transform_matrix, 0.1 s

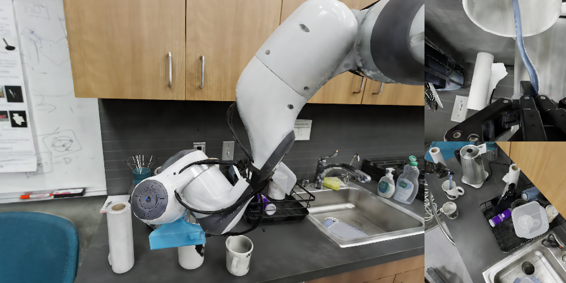R 607 232 169, 65 -53 -55, 55 82 -14, 1. Camera 65 506 549, 79 -55 -25, -56 -82 4
matrix: -0.530 0.550 0.646 0.607 0.214 0.823 -0.525 0.232 -0.820 -0.140 -0.554 0.169; gripper: 0.001

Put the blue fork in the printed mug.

matrix: -0.522 0.529 0.669 0.612 0.204 0.839 -0.505 0.236 -0.828 -0.127 -0.545 0.165; gripper: 0.000
